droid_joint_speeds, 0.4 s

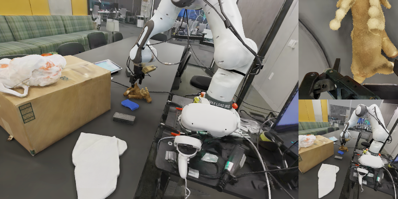R joints -28 42 -3 -116 7 160 -21, 499 -306 85, 3 0 -100, 29 96 1, 83. Camera 177 688 602, 17 -84 -51, -95 -29 15

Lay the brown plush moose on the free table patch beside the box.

[0.02, -0.22, -0.03, -0.08, -0.02, -0.13, 0.02, 0.01]
